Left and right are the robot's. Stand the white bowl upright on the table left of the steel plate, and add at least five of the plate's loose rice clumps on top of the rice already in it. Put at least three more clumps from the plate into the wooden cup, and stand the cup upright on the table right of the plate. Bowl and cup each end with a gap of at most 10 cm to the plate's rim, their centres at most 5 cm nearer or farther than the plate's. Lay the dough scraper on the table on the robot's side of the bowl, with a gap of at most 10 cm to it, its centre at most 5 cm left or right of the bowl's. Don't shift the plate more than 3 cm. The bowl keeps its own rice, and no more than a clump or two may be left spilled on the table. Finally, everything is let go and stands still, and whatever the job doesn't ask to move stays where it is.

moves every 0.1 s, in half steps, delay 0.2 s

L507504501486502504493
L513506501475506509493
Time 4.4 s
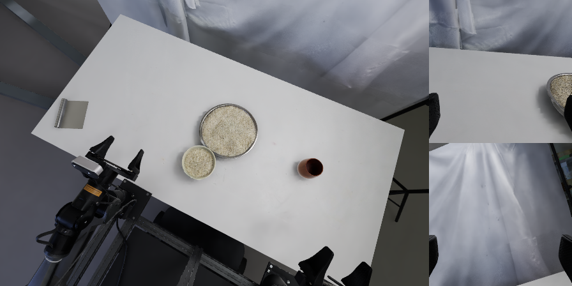C575 R571615215545464582588531465100 L435646289541517589591496459100

L529510502455512516484
L542514505441516520487
L557520505432522524481
L565526504430524525487
L573534502427528524481
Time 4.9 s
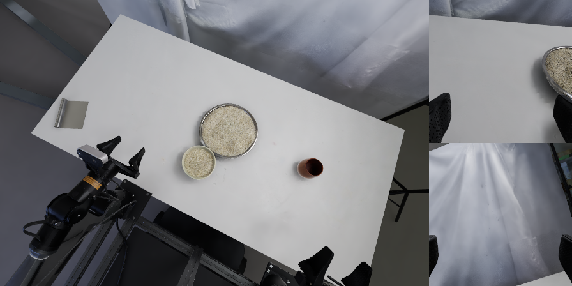C575 R571615215545464582588531465100 L439648290543544579589493455078

L578538502427528522486
L585544499426530520481
L589548497426530520486
L591556492427530518481
L592562489428530515487
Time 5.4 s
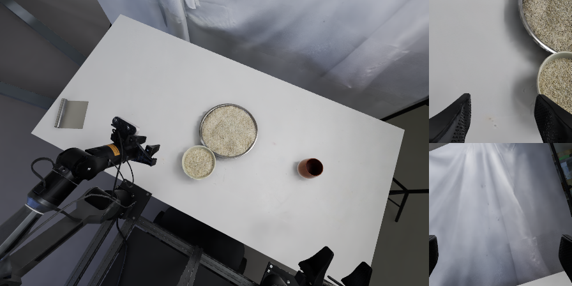C575 R571615215545464582588531465100 L453656291542583537583482447046

L581568485440526512487
L571566481450522507493
L549556482471514504500
L535546484485508500500
L521526488493504499500
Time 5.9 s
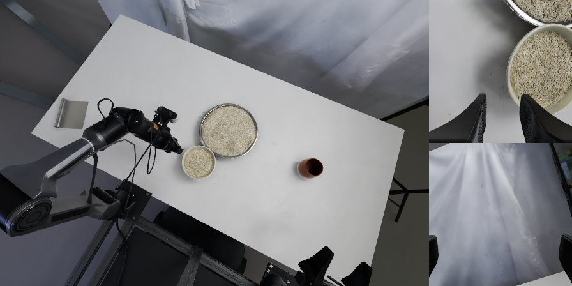C575 R571615215545464582588531465100 L469670291535593491577466445024

L515514493
L508508494
L506506495
L506506493
L506506493
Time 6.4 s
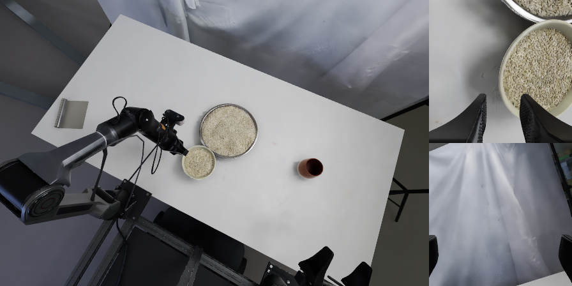C575 R571615215545464582588531465100 L471674289534593486575464445024

L504504494
L503502497
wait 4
L506522499
L513546499
L516556497
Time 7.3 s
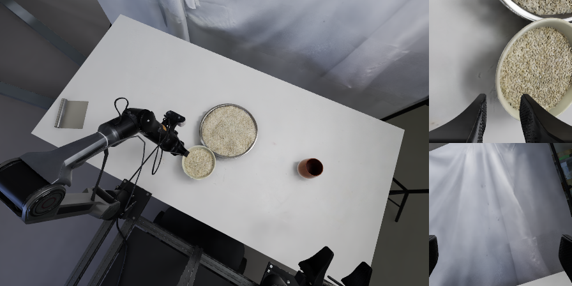C575 R571615215545464582588531465100 L472675288534593485575463445024

L518556496
L519546498
L517538499
L511522500
L504510500
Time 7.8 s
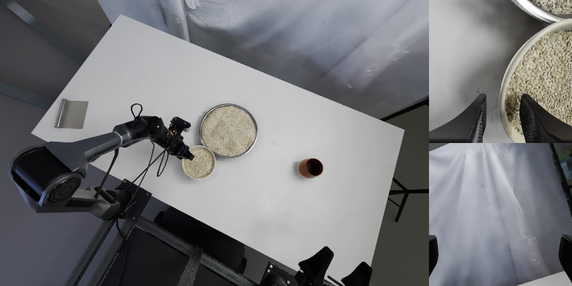C575 R571615215545464582588531465100 L475685287534593485575463445024

L500502500500500500475
L499500498500500500475
L499500498500500500490
L497500499501500502495
L497482499501500502495
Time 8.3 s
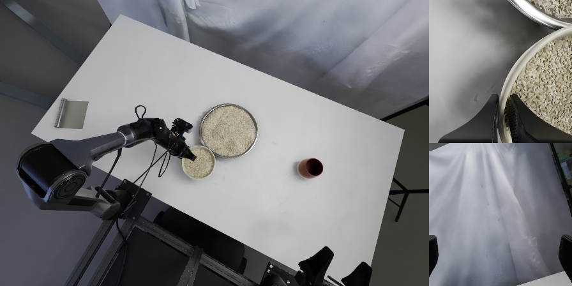C575 R571615215545464582588531465100 L477687287535593485575463445006

L499464498500500500495
L500454500
L503446503
L507452506
L512458508502498495495
